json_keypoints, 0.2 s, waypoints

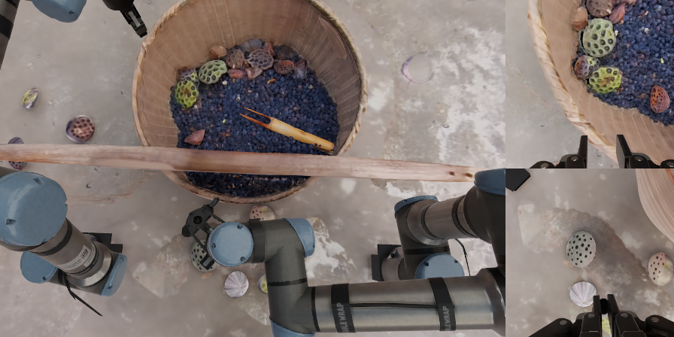R 57 44 424, -2 18 -98, 78 -62 -13, 10. L 601 273 561, 3 -1 -100, -81 -58 -2, 29. Camera 61 -68 1307, 23 4 -97, 4 -100 -3
{"right": {"points": [58.5, 22.4, 542.2, 45.1, 53.7, 426.2, 68.4, 35.1, 422.4]}, "left": {"points": [597.4, 274.1, 681.3, 581.0, 258.4, 560.9, 621.2, 287.3, 561.8]}}

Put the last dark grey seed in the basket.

{"right": {"points": [105.2, 25.7, 559.5, 95.7, 54.0, 442.9, 111.2, 41.6, 440.3]}, "left": {"points": [597.5, 273.6, 681.4, 580.8, 258.2, 560.9, 621.6, 287.5, 562.0]}}
